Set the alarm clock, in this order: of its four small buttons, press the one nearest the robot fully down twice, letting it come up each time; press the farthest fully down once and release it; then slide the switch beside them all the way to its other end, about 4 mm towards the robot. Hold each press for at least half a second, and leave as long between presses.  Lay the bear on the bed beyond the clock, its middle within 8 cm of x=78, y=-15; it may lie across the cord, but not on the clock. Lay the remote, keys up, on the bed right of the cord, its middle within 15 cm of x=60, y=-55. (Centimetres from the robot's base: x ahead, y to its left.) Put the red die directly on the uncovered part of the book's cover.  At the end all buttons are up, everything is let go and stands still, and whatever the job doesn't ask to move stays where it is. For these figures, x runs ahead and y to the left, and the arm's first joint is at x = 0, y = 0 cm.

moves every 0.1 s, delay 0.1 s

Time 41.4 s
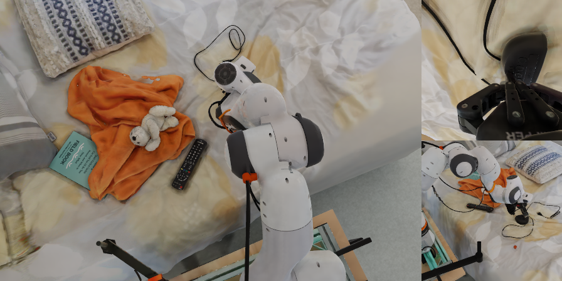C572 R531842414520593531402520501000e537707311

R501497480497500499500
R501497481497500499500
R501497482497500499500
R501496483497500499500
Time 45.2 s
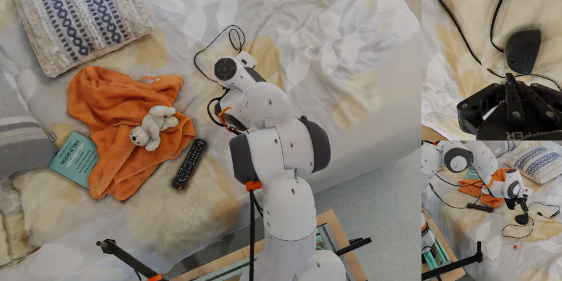C572 R531831412520593532402521501000e538699305

R500498497
hold
hold
hold
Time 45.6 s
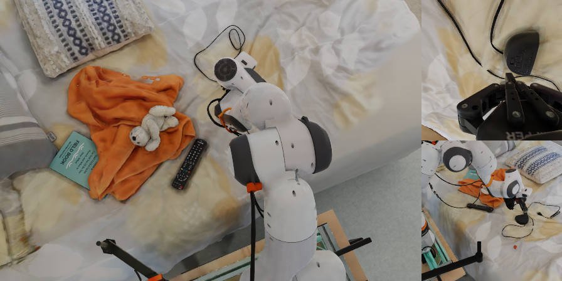C572 R531831411520593531402521501000e538698305

hold
hold
R493498490500501501540
R485494479500503501540
R472489458500506503540
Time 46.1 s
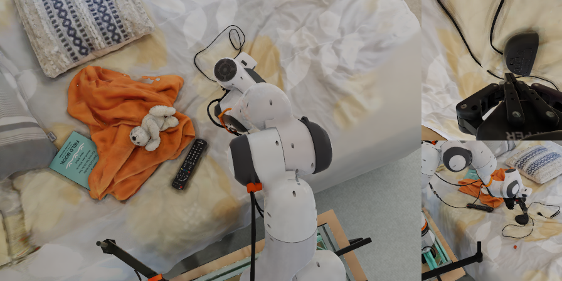C572 R529831409520593531402520501018e537696302

R460484441501510505540
R454482428501514506540
R453482421501516507536
R455485419501518508526
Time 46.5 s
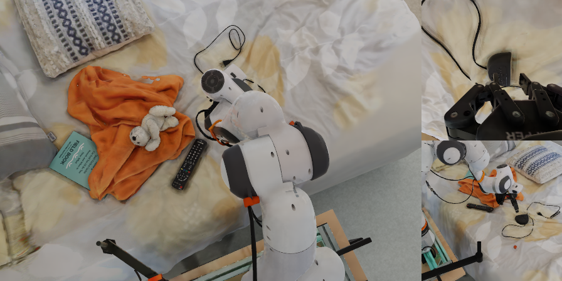C572 R514828389517595527402515512057e533688294

R457488419501519508516
R458492420501520508506
R458495422502520509500
R457499423502519509500
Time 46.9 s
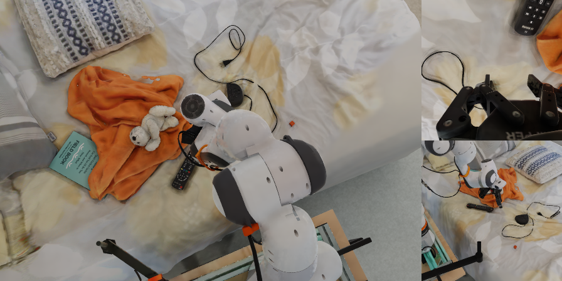C572 R501827368515596524404509526068e529682284

R456503425502518509500
R457506432502515508500
R459508438503513507500
R467507453503509505500
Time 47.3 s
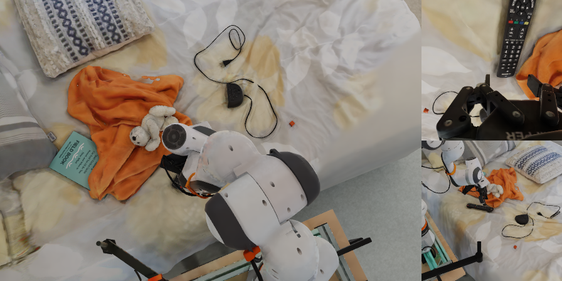C572 R486830341513597521409504541068e524678276

R473506466503506504500
R483502484503504504500
R491499498503504504500
R495497506503503504500
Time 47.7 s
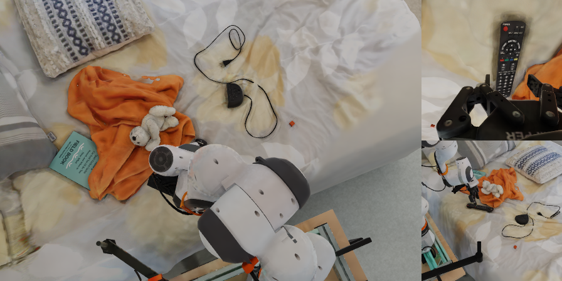C572 R482832333513597521410503543068e522678273

R497497508503503503500
R496497508503502503500
R495497507503502503500
R495497505502502503500
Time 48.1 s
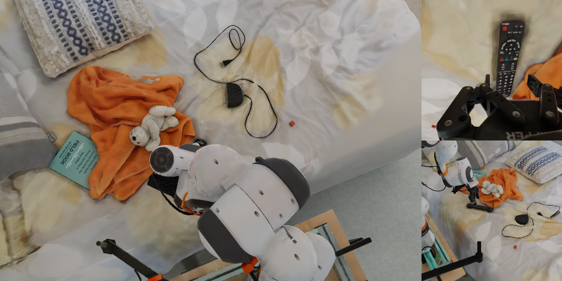C572 R482832334512597522410501544068e522678273

R496498503
R498499502
hold
hold
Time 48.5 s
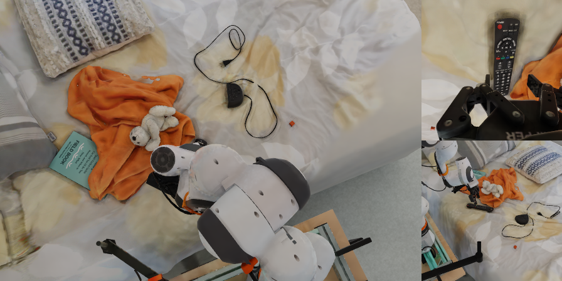C572 R481831335511597523411499545068e522678273

hold
R501513504
R503526507
R504537509
R504545510
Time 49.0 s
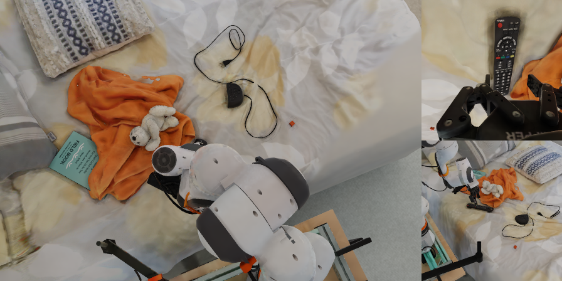C572 R482834335510597523411498545068e520679274

R502544511
R499540512
R498532511
R497527510
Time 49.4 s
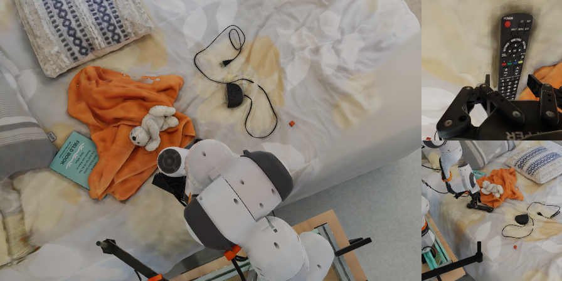C572 R484843337510597522411499546068e515685279

R497519509
R497514507
R497511506
R498509505
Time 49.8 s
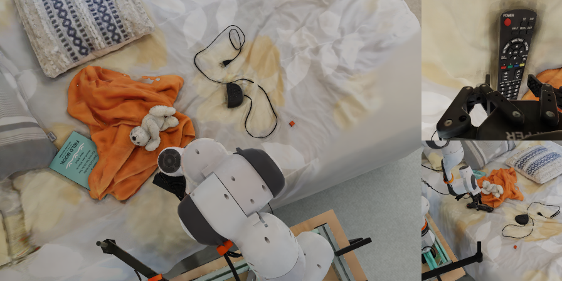C572 R483846338510597523411499545068e512687280

R498509504
R498509504
R499509503
R499507502
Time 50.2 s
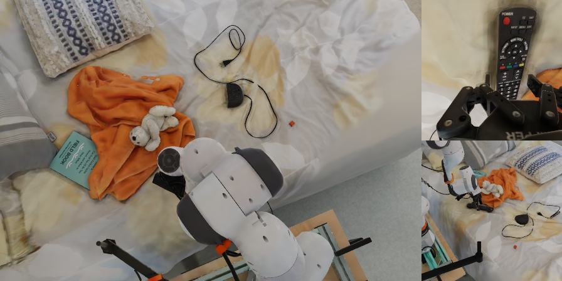C572 R483847339510597523411499545068e511688281

R499504501
hold
hold
hold
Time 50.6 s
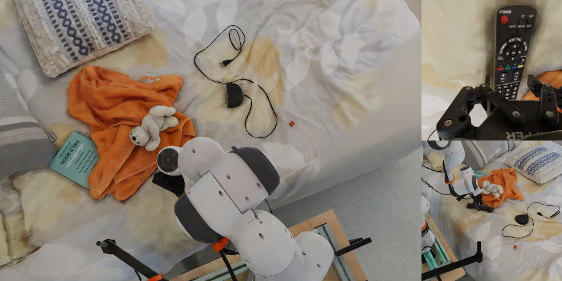C572 R482848339511597523411499545068e510689282

R501499498
R501499498
R501499499
R501499499
R501499499
R501499498
R501499499
R501499499500500500460
R501499499500500500460
R501499498500500499460
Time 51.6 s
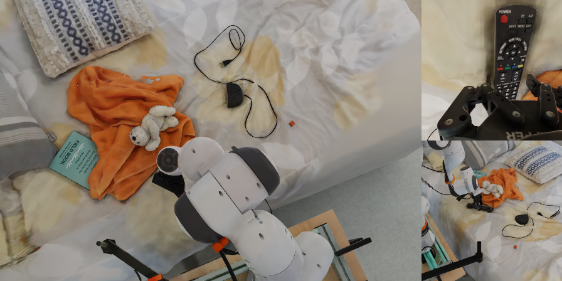C572 R482848340510597523411499545050e510689282

R501500498500500499460
R501499498500500499460
R501499498500500499460
R501499498500500499460
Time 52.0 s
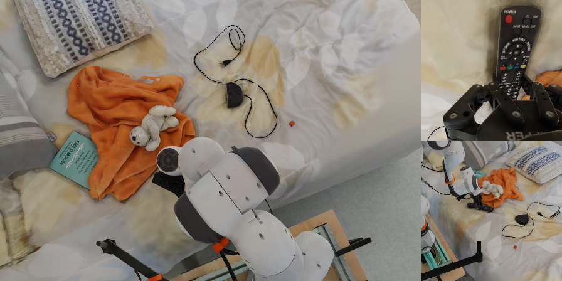C572 R483848339510597523411499545046e510689282

R501499499
R503485500
R504472500
R515451508500499500490
R525431517
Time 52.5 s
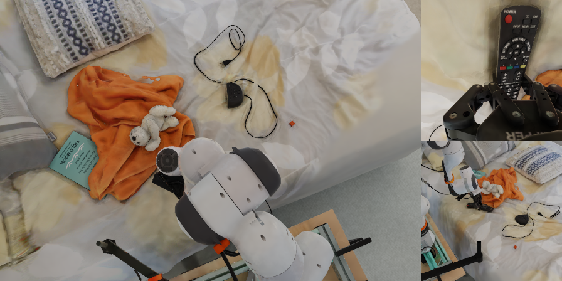C572 R483845339512596523411500545046e514686280

R546432531499496502490
R563439540499494502490
R575457545499493502490
R579473547499492501490
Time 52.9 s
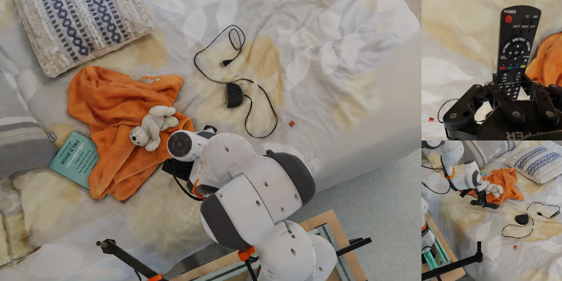C572 R499829350511597523410500543046e527678278

R577483549499491501490
R573489551500490502490
R571491554500489503490
R570492558501489503490
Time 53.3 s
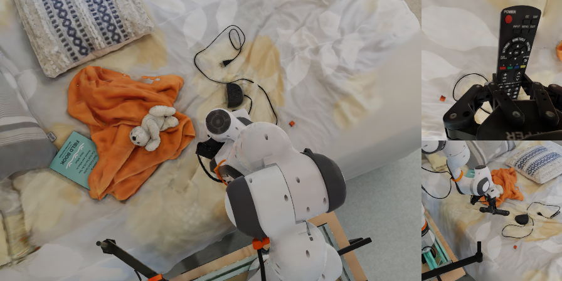C572 R524826362511597521407502537046e539677280

R570494563501489503490
R571497565502489503490
R571500567502489502490
R573502567502488502490
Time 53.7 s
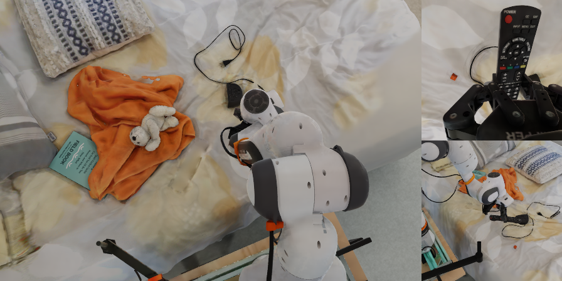C572 R549824378507597522404501527046e551680287

R573503568501489502490
R575504568501489502490
R575505569501490502490
R576507569501490502490
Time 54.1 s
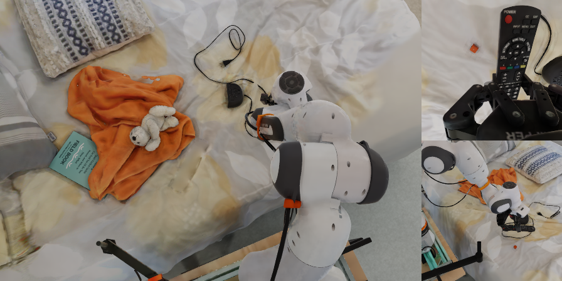C572 R569825391505597522402501519046e562686293

R576511569501491502490
R576514569501492502490
R570526565501493503490
R565538561502493503490
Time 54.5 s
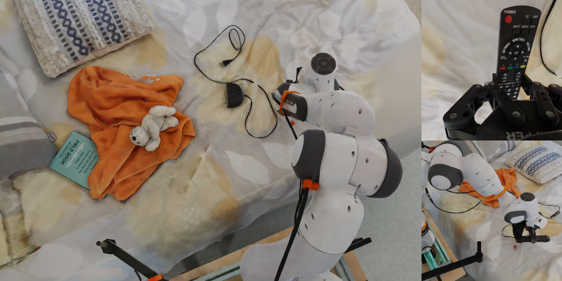C572 R591827406505598521401502512046e573696300

R547544550502495503490
R533547540502496503490
R519539530503498503490
R512529523503498503490
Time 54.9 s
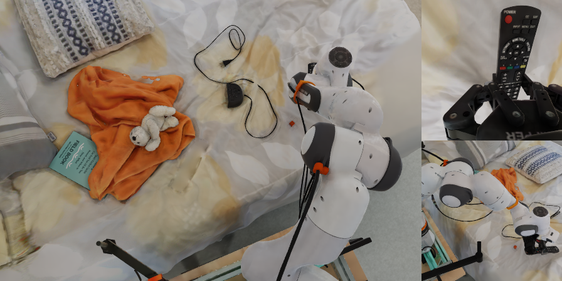C572 R602842415503598520400501508046e580711308

R510518519503499502490
R510511517503499502490
R509504515503499501490
R508501513503499501490
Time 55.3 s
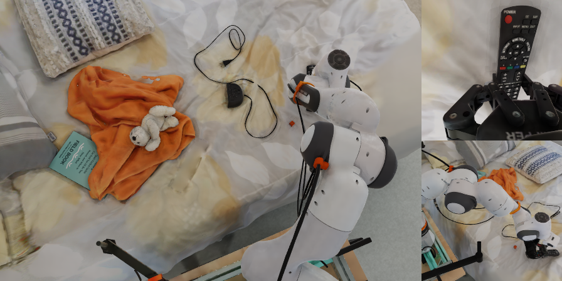C572 R602846416502598520400500508046e581716310

R508500512503499501490
R507500511503499501490
R507500510503499501490
R507500510503499501490
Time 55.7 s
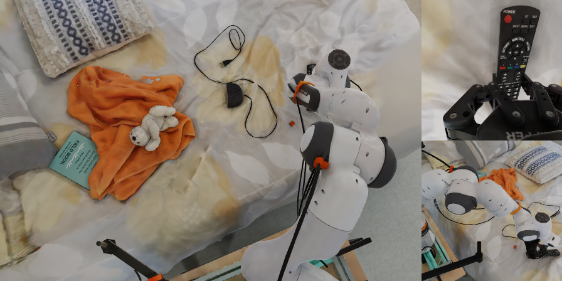C572 R602846417502598520400500508046e582717310

R507500509503499501490
R506500507
R504500504
R502500502
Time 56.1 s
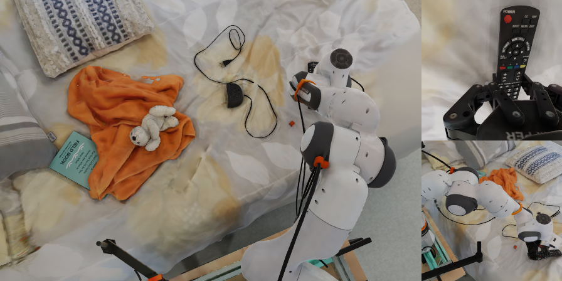C572 R604846419501597522400500507046e582718310

hold
hold
hold
hold
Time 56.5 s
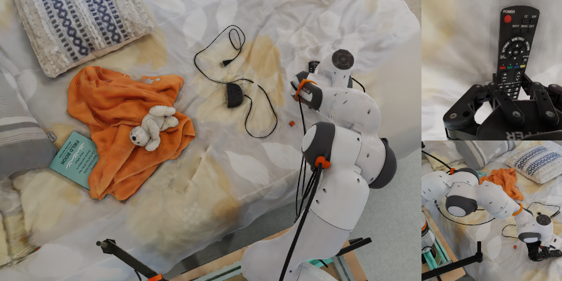C572 R604846419501597523400499507046e583718310

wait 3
R500499499500500500522
R500499499500500500522
R500499499499500500522
R500500498499500500515
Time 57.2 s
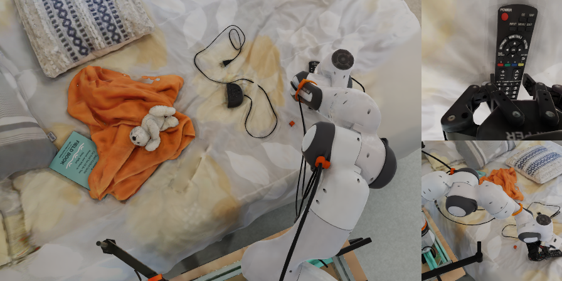C572 R604846420501597523400499507065e583718310

R500500498499500500505
R500500498
R500500498
R500500498
R500500498
R500500498
R500500498
R500500498
hold
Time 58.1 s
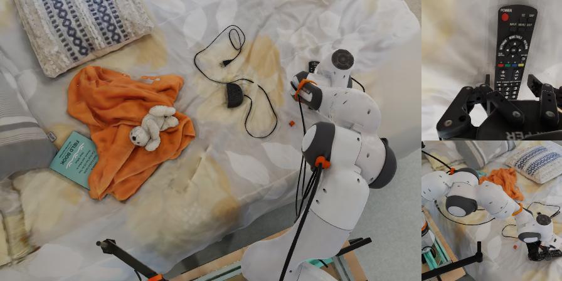C572 R604846419501597523400499507068e583718310

hold
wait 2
R500486497
R499474494
R497454486500496500500
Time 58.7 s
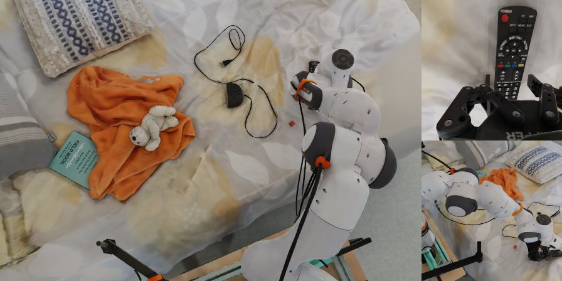C572 R604843420501597523400500507068e583715308

R493439478499492500500
R487443469498487500500
R483452464498483500500
R474470451497475500500
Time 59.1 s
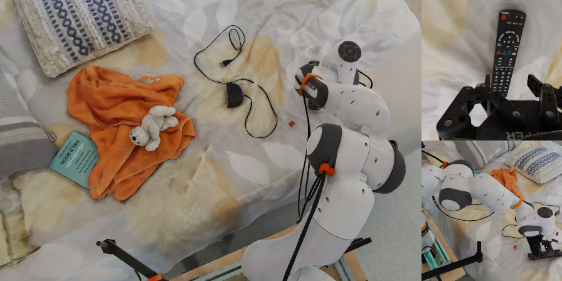C572 R603829416499597523400500496068e583706303

R467484440497469500500
R462496428496462499500
R460502421496458499500
R463509422498462498500
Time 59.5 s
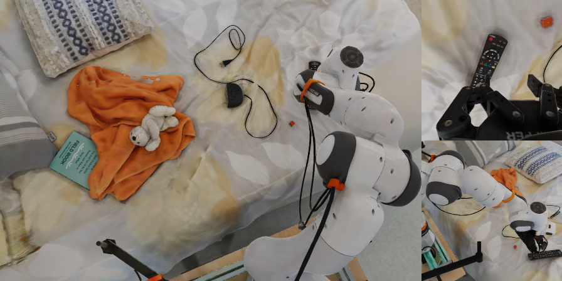C572 R592826400491598516408498462068e584696295

R467515427499468498500
R475517442501480497500
R481516457503489497500
R490508476504495497500
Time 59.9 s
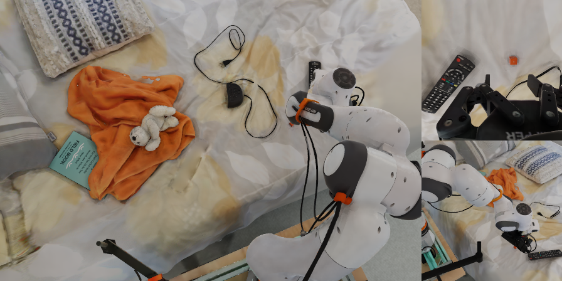C572 R583833381487599510420496440068e585691289

R497500489504497498500
R503495498504499498500
R506493502504499498500
R505493504504500498500
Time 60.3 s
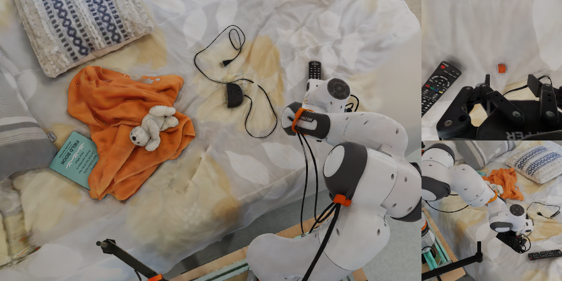C572 R582834377487599510421496438068e585690288

R503494504504500498500
R502495503503500498500
R501497501
R501498500
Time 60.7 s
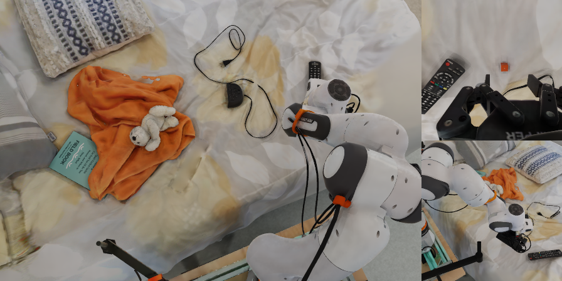C572 R582833378489599513422499437068e585689287

hold
hold
hold
hold
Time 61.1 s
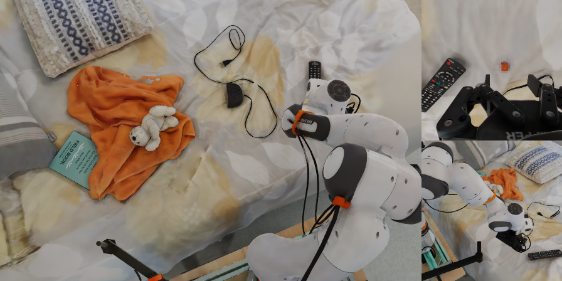C572 R582833378489599513422500438068e584688287

hold
R498513501500500500474
R497526502500499500474
R495535503500499500478
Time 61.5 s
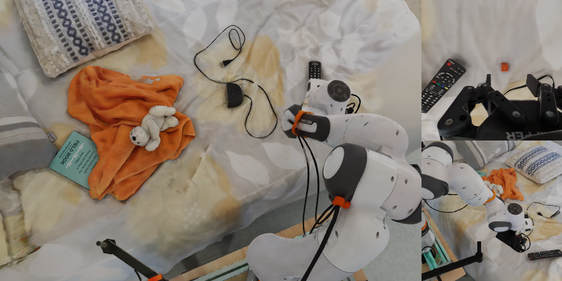C572 R583833377490599513422500438054e585689288

R493542506499499501488
R492540509
R494535512
R497529514
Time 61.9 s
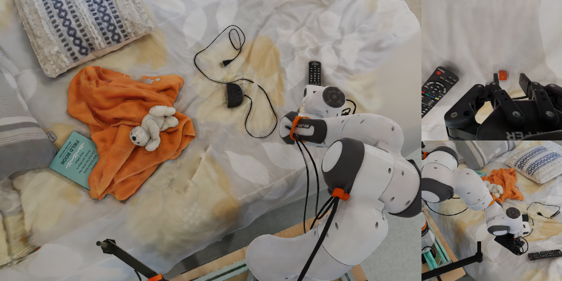C572 R581843376489599512422499437042e586694292

R498524513
R499518512
R499514511
R499511510
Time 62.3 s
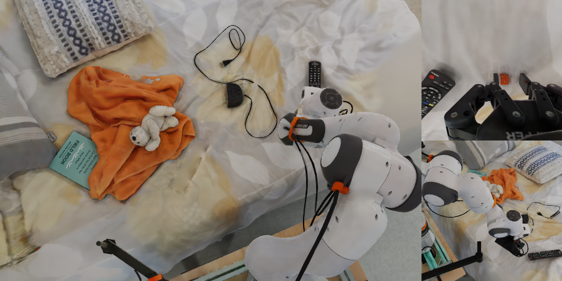C572 R581846377489599512422499437042e586696294

R499510509
R499510508
R499510508
R499509507
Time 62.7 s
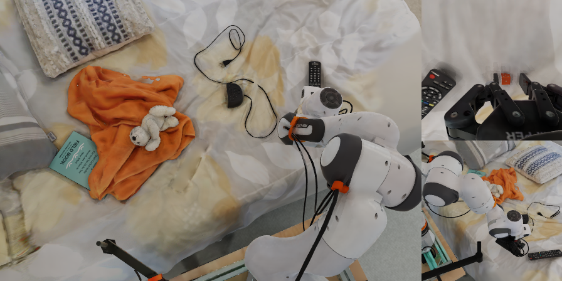C572 R581847378489599512422499437042e586697295

R499507505
R500504503
hold
hold
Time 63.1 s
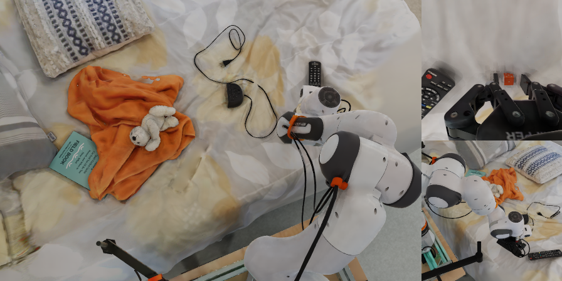C572 R580849380489599512422499437042e586699297

R501498499
R500498498
R500498498
R500498498
R500498498
R500498498
R500498498
R500498498
R500498498500500500460
R500498498500500500460
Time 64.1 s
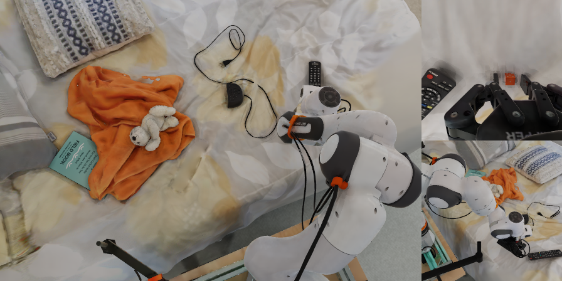C572 R581849380489599512422499437034e586700297

R500497498500500500461
R500497498500500500471
R500497498500500500482
R499498497500500500485
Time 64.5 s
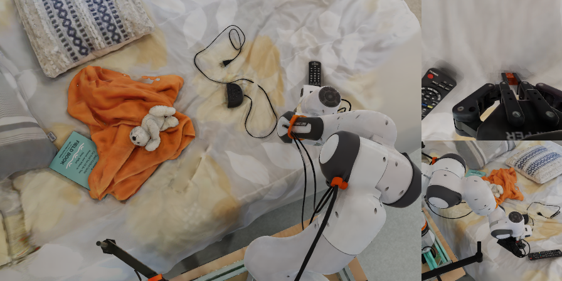C572 R581849380489599513422499437015e586699297

R499498497500500500485
R499499498500500500485
R498487499
R497475500
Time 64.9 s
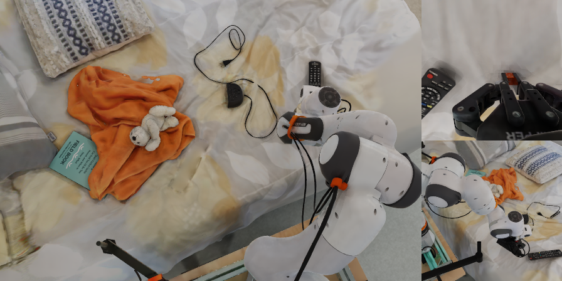C572 R580848379489599512422499437015e586697296

R485454498
R473438494
R454433487
R441434482
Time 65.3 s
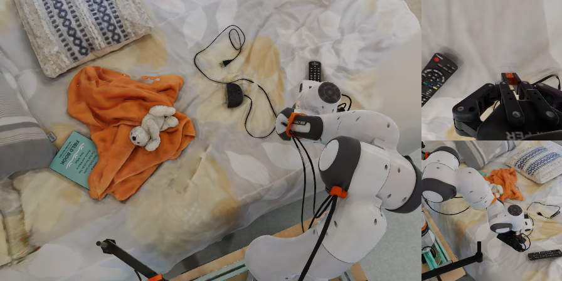C572 R575834381489598514423500437015e581690290

R429445478498500500490
R424454476
R421464477498499499490
R419469478
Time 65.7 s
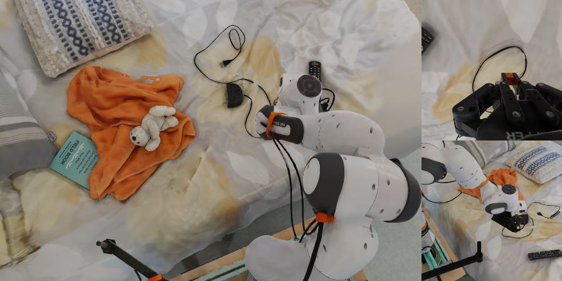C572 R549819374488598513424500435015e568679281

R418474480
R417477482499500500490
R417480484
R416482485499499500490
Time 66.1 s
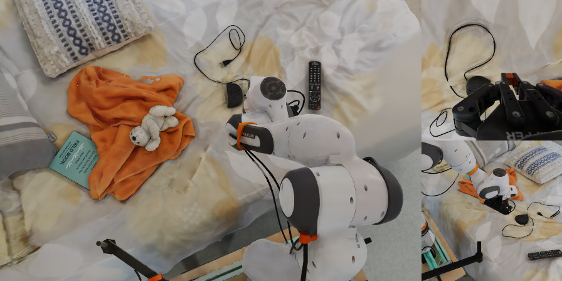C572 R527814369489599513425500434015e558675278

R415485486
R414486486
R413489488500499500490
R413490491
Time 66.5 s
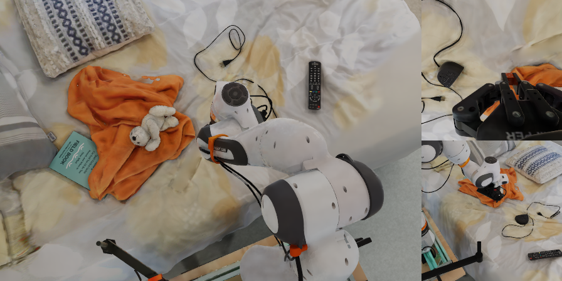C572 R501811362488599512426499433015e550673276

R413492493500499500490
R412495495
R410501496499499501490
R408506497498498501490
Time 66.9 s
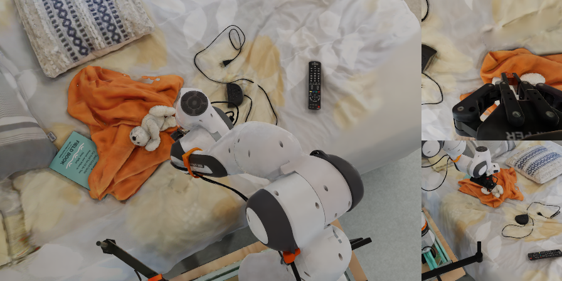C572 R473808356489598514427501432015e541675278

R407511497498498501490
R406514498
R406517498
R405520498497499500490
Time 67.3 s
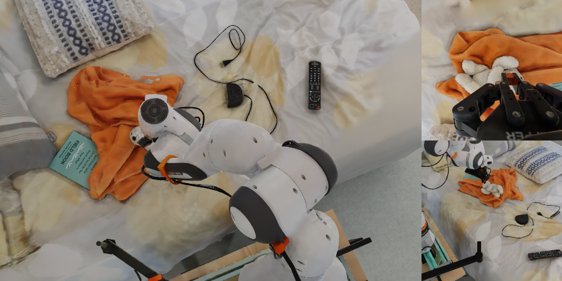C572 R447809351488598514429501430015e531680283

R405523498
R405526498
R405530498
R405533498499500499490
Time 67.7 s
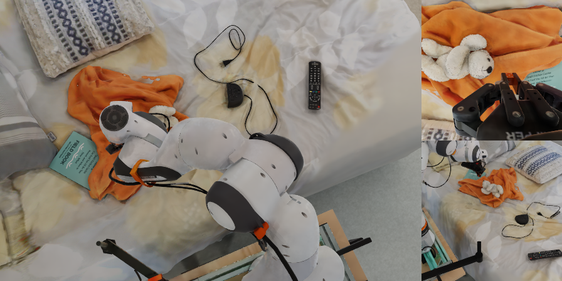C572 R425812346487598512430500429015e520689288

R405537498
R406539498499500499490
R411541499
R416541500
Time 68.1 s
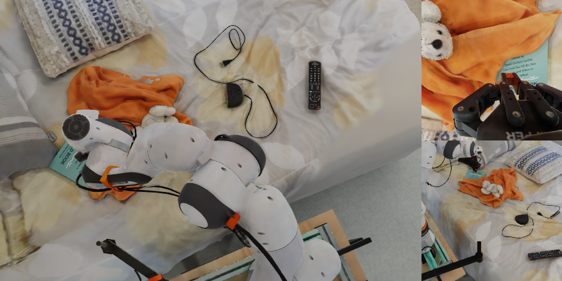C572 R399818342486598512431499428015e505702291

R431538502
R444534504
R464528507
R479522509
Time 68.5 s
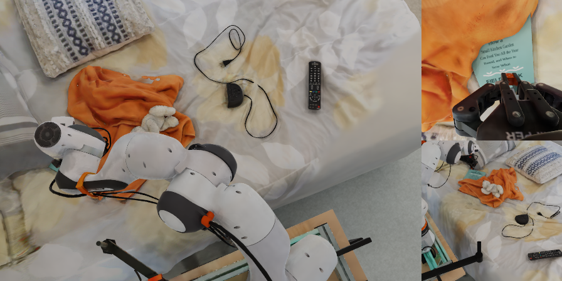C572 R382825340486598512431499428015e494716290

R490517509
R495515507
R497513505
R496511503
